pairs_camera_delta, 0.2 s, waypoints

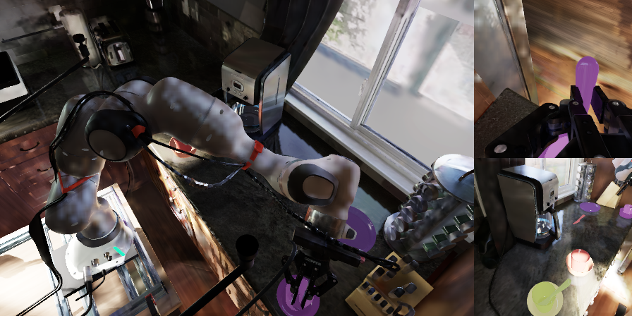R 144 334 675, -30 95 3, -92 -30 25, 18. Camera 915, 0 -65 -76

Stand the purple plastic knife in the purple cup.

position x=+3 y=+14 z=+26 rotation rx=+0.4 ry=+0.1 rz=+0.4 grip=-18
